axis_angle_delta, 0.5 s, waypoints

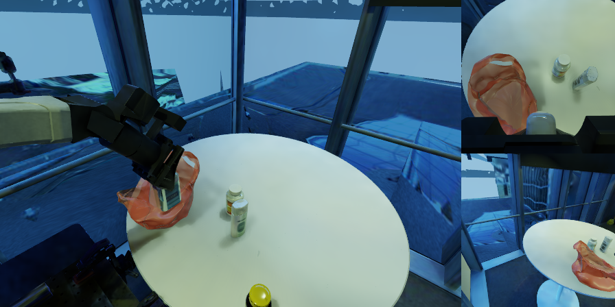R 378 36 185, 64 1 -77, 1 -100 0, 38. Camera 151 -358 553, 65 54 -54, 65 -76 4

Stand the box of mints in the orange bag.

position: 3.0 8.4 1.5; rotation: 0.00 -0.06 1.00 36.6; gripper: 0.0
